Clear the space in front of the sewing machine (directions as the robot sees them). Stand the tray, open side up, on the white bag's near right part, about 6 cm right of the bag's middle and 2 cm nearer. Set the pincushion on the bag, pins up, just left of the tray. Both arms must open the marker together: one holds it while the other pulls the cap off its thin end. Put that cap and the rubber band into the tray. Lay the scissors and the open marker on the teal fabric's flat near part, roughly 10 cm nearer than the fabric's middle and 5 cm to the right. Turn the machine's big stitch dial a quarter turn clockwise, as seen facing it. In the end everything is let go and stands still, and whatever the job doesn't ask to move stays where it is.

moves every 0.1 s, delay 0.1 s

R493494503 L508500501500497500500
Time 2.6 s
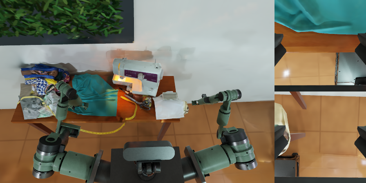C560 R617782384499595532600500505076e638766323 L395784370503600501600497504078e380760325

R483488508 L520499502501495499500
R478486511500495500500 L538500504501489497495
R475486513500491500500 L553500505502484497495e534503506
R471486514500486499500e498486525 L561499506502482497494e539502505
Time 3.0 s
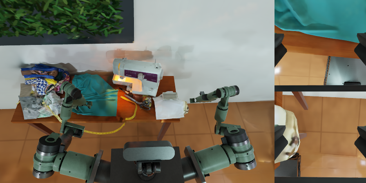C560 R610776387498595531600499510076e635762330 L407784372504600503597496524074e389761327

R468487515500482499500e500484526 L563498506502482496500
R470491515499476499500 L565498507503481496500
R470495514498471498500 L565499507502481496500
R470496514498470498500 L565498506502481496495e539496500
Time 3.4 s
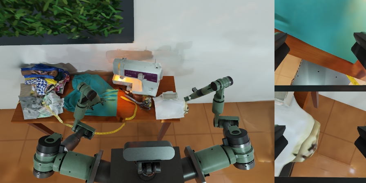C560 R596773392490596525589498545076e633756340 L433785377507599508584490553072e408762328

R470496514498470498500 L564498505502481497495e534494501
R470496514498471498500e500482521 L563498505502482497494
R470496514498471499500e499481522 L564497506503481497500
R471496513498470498500 L565497505503481497500
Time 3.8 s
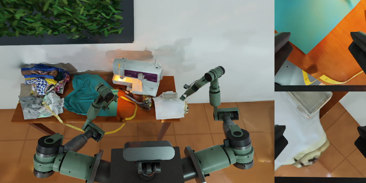C560 R584772397483597515560498580076e632749349 L459785381506599514562485577066e424759329

R470497513498470498500 L565498505502481496500e532487502
R470498513498472499500 L565497505502480496495e524483508
R472499512499474499500 L563497505502481497495
R477503510499479499500 L560500505502484497495
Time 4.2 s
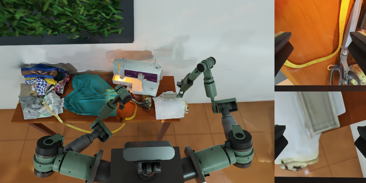C560 R574771402483598505520499598076e628741357 L485785386505598520531480593062e436753331

R479507507499484499500 L556503505502485497500e512474521
R485512504500491499500 L536511504501493499500e503484515
R490516502500496500500 L518518503
R494510500 L509511500
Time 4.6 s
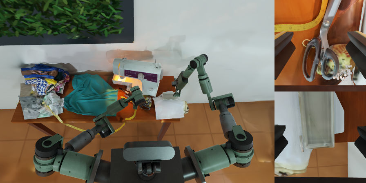C560 R569776404483599501505500600076e624739360 L501790389504597522518477596061e440746337

R496503499e494505497 L505501498e498499502
R497501499e494504498 L504498498e498499503
R496500499 L504498498
R496500500 L504498497
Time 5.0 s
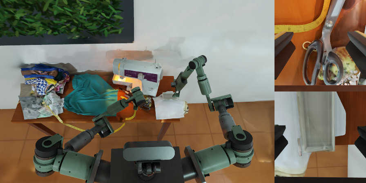C560 R569777404483599501504500600076e623740359 L501791389504598522519478596061e439746337

R497500500 L504498497
R498500500 L502499499
hold
hold
hold
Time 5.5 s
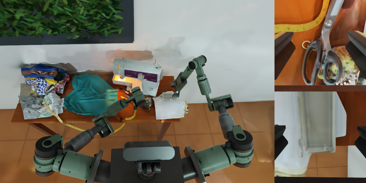C560 R568777404483599501504500600076e623741358 L501791389504597522519478596061e439746337

hold
R497508499 L506507499501501499500
R495516498500498500500 L511514499502502499500
R494525497500496500500 L511519500501502500500e493498505
R493531497500497500500 L512522501500502500500e492495509
R495524497 L507517503
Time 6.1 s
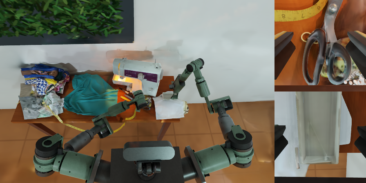C560 R565787403483599501500499600076e623744356 L507798389506597523522476595061e439747337

R498515499 L503511502
R499509500 L502507501500500500494
R499505500 L502505501500500500494e493494509
R499502500500499500485 L501502500500500500485e492492512
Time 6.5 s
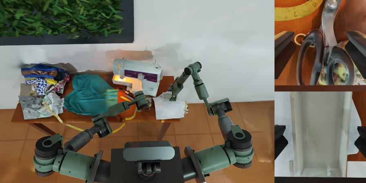C560 R565791403483599500500500600076e623747354 L508802389506597523522476595056e437746338

R500501500500499500485 L499499501501501500489
R500500500500500500476e496503498 L500499501501500500483
R500500500500500500489e495503498 L500500500500500500489
R500500499500500500489 L500500500500500500491e497495506
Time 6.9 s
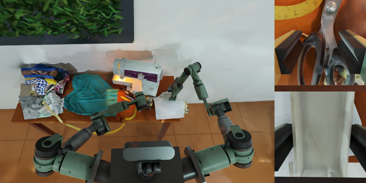C560 R564791403483599501499499600060e622747354 L508801390506597524523475594041e436744340

R501500500500500500489 L500500501500500500495e497495506
L500500501500500500495
L501500500500500500495
L501500500500500500505
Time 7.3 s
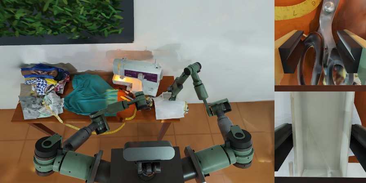C560 R564791403483599501499499600060e622748353 L508801390506597524523475594040e435743341

hold
hold
L500500500500499500517
L500500499500499500517
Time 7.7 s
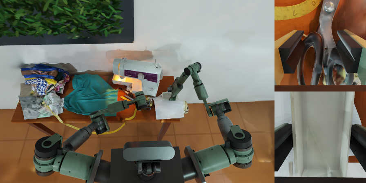C560 R564791403483599501499499600060e622748353 L508801390506597524522475594042e435743341

L500503499499499500514
L500505500499498500505
L501504499
L501503498e497497504
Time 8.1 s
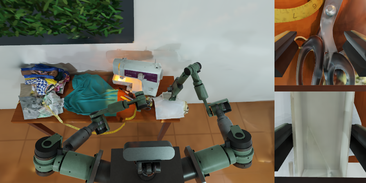C560 R564791403483599501499499600060e622748353 L508802390505597523521476595055e435743342

L500501499500499500490e496496506
L498500501500499500490
L500499501500500500481
L500499500500500500487
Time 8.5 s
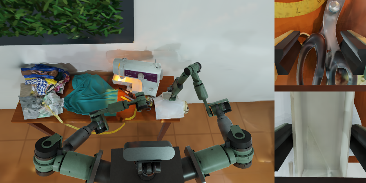C560 R564791403483599501499499600060e622748353 L508803389506597523521476595047e435742342

L500499500500500500488
L500499500500500500489
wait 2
R500497500 L500494500
R499494500 L499487499
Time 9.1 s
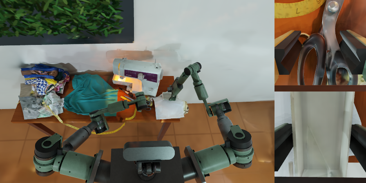C560 R565791403483599500499500600060e622747354 L508802389505597523521477595046e435742343

R500487500 L496475498500499500490
R500481500 L492467498
R501481497 L476474498497496501490
R503483494 L461484498495492503490
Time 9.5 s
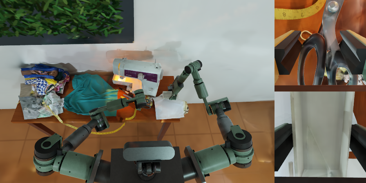C560 R564785402483599500499500600060e621746355 L503791387504598521517479596046e432740345

R507488488 L448493498495489504490
R510493483500499500490 L441499497494487504490e478517495
R513497479500498500490 L438502496493487504490e479520491
R514499477 L439502496493487504490
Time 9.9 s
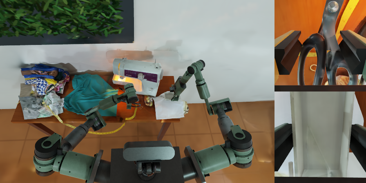C560 R568781395483598500496499600060e624747354 L479789385496599512500488599046e424744345

R514501477500498500490 L439501497494487504490
R514501478 L439501497494487504490e482516491
R512502481500499500490 L439501497494487504490e486516488
R510503483 L438502496493487504490
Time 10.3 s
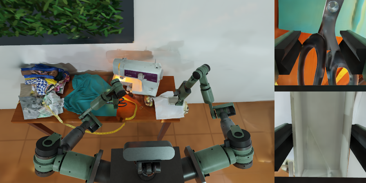C560 R574781386483598500494499600060e629750349 L452789383488599501479497598046e414749342

R507505487500499500490 L448505497494489503490
R506508490 L457508498495491503490e488510492
R504510494 L475516498497495502490e498513487
R502511497 L491522498
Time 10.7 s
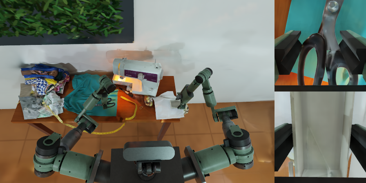C560 R577784382483599499493500600060e632753345 L434793382485599492466503594046e408753339

R501512498 L498522499
R501513499 L499519500
R500511500 L500513499e507508490
R500509500 L500508500e510506492
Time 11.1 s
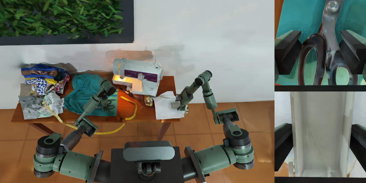C560 R577789381483598499493499600060e634755342 L433801382485599492466502594046e408757335

R500506500 L501504499
R500504500 L500500499
hold
hold
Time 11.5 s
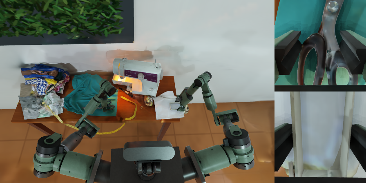C560 R577791381483598499493499600060e635756341 L433802381485599492466503594046e409758333

hold
hold
R500499500500500500516 L500500500500500500514
R500499500500500500517 L500500500500500500514
R500500500500500500515 L500500501500500500512
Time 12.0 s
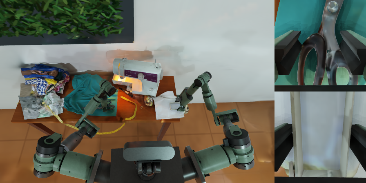C560 R577791381483598499493499600069e635756341 L433802381485599492466503594055e409758333

R500500500500500500507 L500500500500500500505
hold
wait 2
R500492500 L500492500
R500484500 L500485500
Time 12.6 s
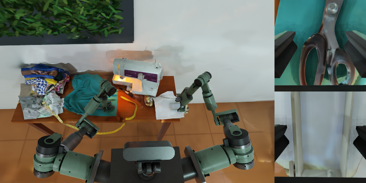C560 R577790381483599499493499600074e634755342 L433801381484598491466503594058e410757334

R495474501500503500500 L505476504501503499500
R490466501501506500500 L509469508503507498500
R467478501503522499500 L521476519507517495492
R446493502504537498500 L533486528511525493492
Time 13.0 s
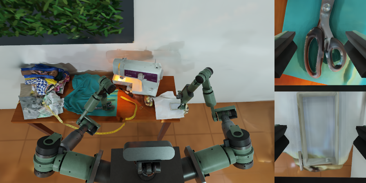C560 R572779382485599505513498599074e624753347 L438791385488599499480499598057e411754338

R436499501505540497496 L537490531512528493484
R435500501505541497500 L537491532512529492490
R435500501506541497495e426496496 L537491532513529492486
R435500500505542497500e425490493 L537492532513529492492
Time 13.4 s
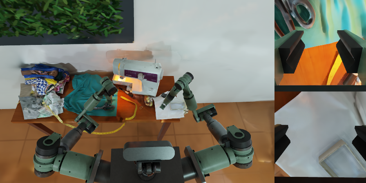C560 R545779382497598519571489569070e594753345 L454787400504598520524480595038e408751340

R436500500505540497500 L535495530511526493488
R438501500505539497500 L532498529509522494493
R458511500504526498500 L525508525506513496494
R478521499502512499500 L518516520502505498500
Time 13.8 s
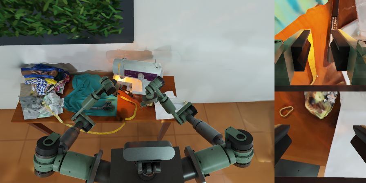C560 R520782381512597523596483522069e569749339 L468786413520593530550464578024e404750342

R493521499501506500500 L511514513
R499517499e508505501 L506510508
R500509500e508501505 L504504504
R501502500
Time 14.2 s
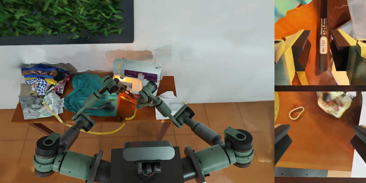C560 R519789380514596523597482516069e566750336 L470791417520593530551464578024e405749343

hold
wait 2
R504507502 L501505502
R508515504499500499500 L503511504501501500500
R506523503 L504513505
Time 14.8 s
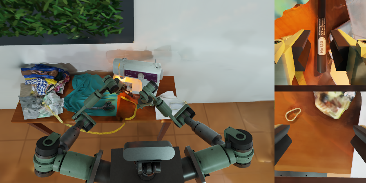C560 R521792381514596523597482516069e568752336 L471793419521593531552463577024e405749343

R502529501 L503513505
R503526502e513508499 L503510504500501499500
R504520505e513504504 L503509503
R507511511 L502509503
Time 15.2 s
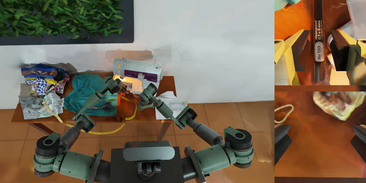C560 R522802383514596522597482516069e572754335 L472797421522593531553462576024e406750342

R508504515 L502508503
R506501517 L502507502
R503500518 L501506501
R501500516 L500504501
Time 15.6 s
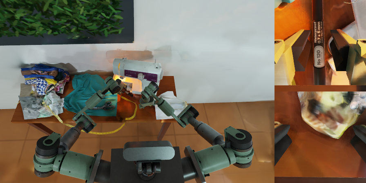C560 R524804390515596522597482516069e575753338 L473800421522593531553462576024e406750341

R500500515 L500503501
R500500510e503494509 L501502501
R500499506e504495508 L501502500e496497503
R500499503500500500467 L500501500500500500476e496497503
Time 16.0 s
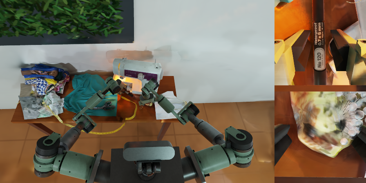C560 R524804394514596522597482516069e575751341 L474802421522593530553462576024e406750341

R500500501500500500467 L498500501500500501476
R500500500500500500475 L500500500500500500485
R500500500500500500482 L500500500500500500485
R500500500500500500482 L499501500500500500485
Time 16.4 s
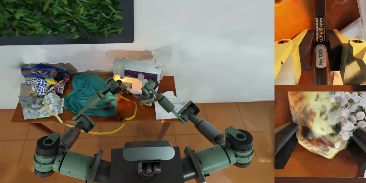C560 R523803395514596522597482516054e575750342 L474802421522593530553462576015e405750342

R500500500500500500482
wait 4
R498499497 L499495498
R497498493 L497490496
R495489490 L493482492
R494480488 L490475488
R495470489 L482475474500502502490
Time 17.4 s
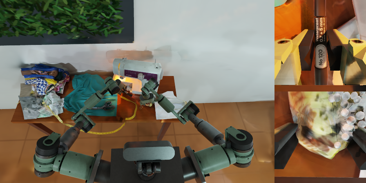C560 R523799391515596522597482516054e574750343 L472795417522593530553462576015e403750342

R496463490 L475478462500505504490
R506469489 L490487463501519513490
R517477487 L508493467501531521490
R530489485 L517491470503536522490
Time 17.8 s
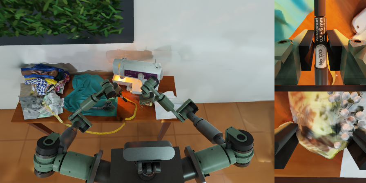C560 R524786386514596523597482516054e574748344 L467788402512596526577475558015e401748344

R540497484 L519492473505539521490
R543501483 L519494479507540514490
R543501483 L519494483508541508490e495497502
R539502484 L517494488510542500490e474504497
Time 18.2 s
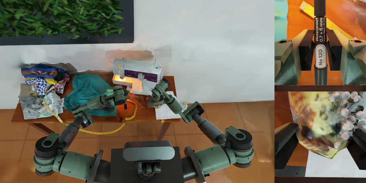C560 R542785379514596523597482516053e585754343 L477785392506595530600494498015e403741348

R535503486 L517495492510543493490
R521508492 L514496494510543492490
R507512498 L514496494510543491490
R501512499 L514496494510543491490
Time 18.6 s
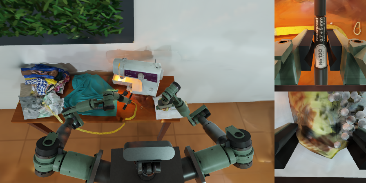C560 R553788376514596522597482515053e594758341 L485783389538587530573491432015e387741346

R500511499 L513496493509543491490
R500508500 L512496494507537492490e477494497
R501505500 L510496496506531493490e490495500
R500502500 L508497496504521495490
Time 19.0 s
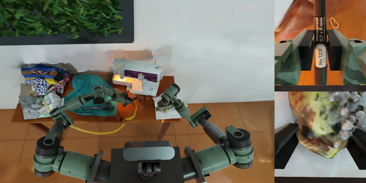C560 R552791376514596522597482516053e595760339 L491781386561579511520498402015e374739344

L504499498502511497490
L502499500501505499490
hold
hold
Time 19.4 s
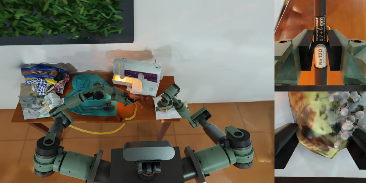C560 R552791376514596522597482516053e595760339 L492781386563577506510500401015e374738345

hold
hold
R499500500500500500514
R498500500500500500513
R498500500500500500511
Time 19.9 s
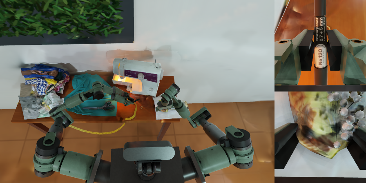C560 R552791376515596522597482516060e595760339 L492781386563577506510500401015e374738345

R499500500500500500505
hold
hold
R500492499
R500485498
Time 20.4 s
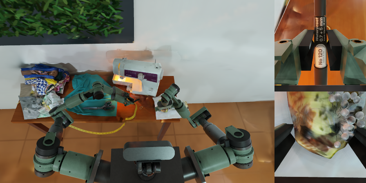C560 R552790376515596523597481516063e594759340 L492781386563577506510500401015e374738345

R498471496500498501500
R495460495500496502500
R482458500501481507500
R470459504501467513500
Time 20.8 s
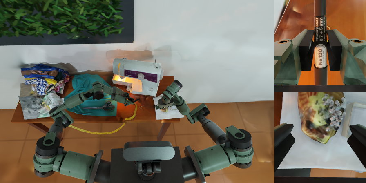C560 R548775374506597523594486530063e593755345 L492781386563577506510500401015e374738345

R466474511505464517492
R465489516509464520492
R466495516509465520485
R467495516509465520491
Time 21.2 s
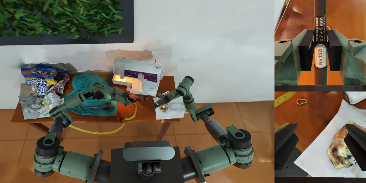C560 R531767379464590525564504577052e601755345 L492781386563577506510500401015e374738345

R467495516509465521488
R467496516509465521493
R467497515508466520488
R467496514507468520492
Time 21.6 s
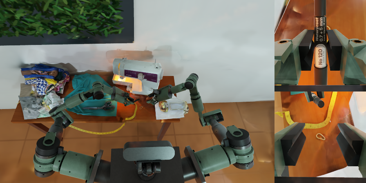C560 R516765385429570505510503599037e612760341 L492781386563577506510500401015e374738345

R472504508504482512494
R476512502500495504500
R486508499
R496501500
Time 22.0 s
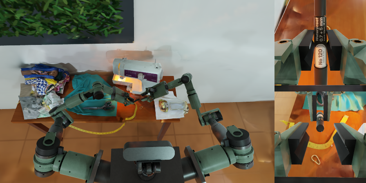C560 R507768387422562494493501600030e611759341 L492781386563577506510500401015e374738345

hold
hold
hold
R498504500
R495509499501499500500
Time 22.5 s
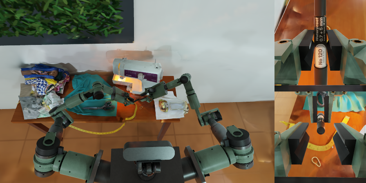C560 R507768388422562494493500600030e610760341 L492781386563577506510500401015e374738345

R491513499
R487515499
R485514499
R485512499
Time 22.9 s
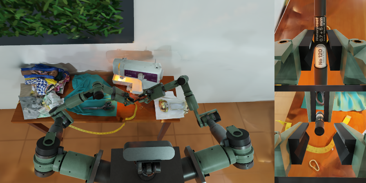C560 R502774387422562494492500600030e608761339 L492781386563577506510500401015e374738345

R490508499
R494505499
R497502500500499500470
R499501500500499500470
